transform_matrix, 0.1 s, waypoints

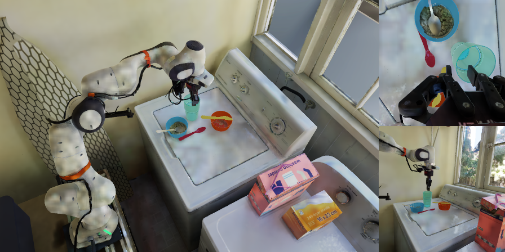R 612 243 187, 1 4 -100, 28 96 4, 35. Camera 187 -542 1178, 27 53 -80, 89 -46 0
matrix: -0.961 0.277 0.011 0.612 0.277 0.960 0.040 0.243 0.001 0.042 -0.999 0.187; gripper: 0.035

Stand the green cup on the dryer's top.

matrix: -0.963 0.269 0.032 0.614 0.270 0.961 0.053 0.245 -0.017 0.059 -0.998 0.143
